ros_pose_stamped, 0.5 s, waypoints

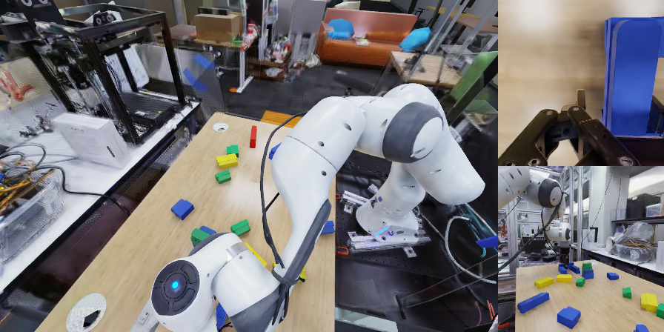R 555 439 25, 0 1 -100, -15 -99 -1, 58. Camera 452 489 696, 10 -69 -72, -98 -18 4
pose: {position: {x: 0.5554, y: 0.4389, z: 0.0252}, orientation: {x: -0.997, y: 0.078, z: -0.002, w: 0.006}}
gripper: {position: 0.0583}

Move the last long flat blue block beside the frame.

pose: {position: {x: 0.5451, y: 0.4280, z: 0.0870}, orientation: {x: -0.994, y: 0.109, z: -0.004, w: 0.007}}
